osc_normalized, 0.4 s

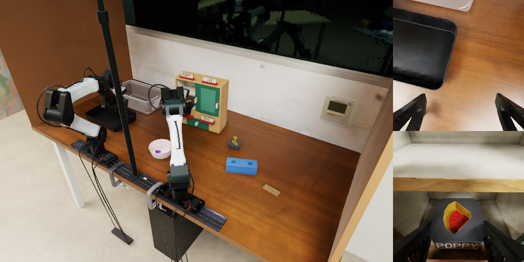R 501 78 129, 95 11 -30, 12 -99 1, 60. L 212 305 162, 48 13 -87, 26 -97 0, 81. Camera -598 -742 901, 67 47 -57, 57 -82 -1

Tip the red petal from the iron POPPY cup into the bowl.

[-0.063, -0.010, -0.015, 0.000, 0.000, 0.000, 0.58, 0.000, 0.000, 0.000, 0.000, 0.000, 0.000, -0.76]
